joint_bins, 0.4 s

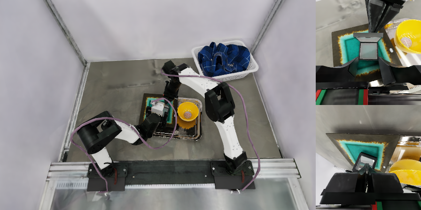R joints 34 130 112 -61 -13 48, 354 4 70, 2 30 -95, -24 -93 -30, 0. L joints -54 98 28 42 -30 -14, 288 42 37, 85 -33 -41, -37 -93 -1, 68. Camera -167 7 938, 50 4 -86, -1 -100 -5

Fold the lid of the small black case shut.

132 123 119 133 128 131 0 128 128 128 128 128 128 192
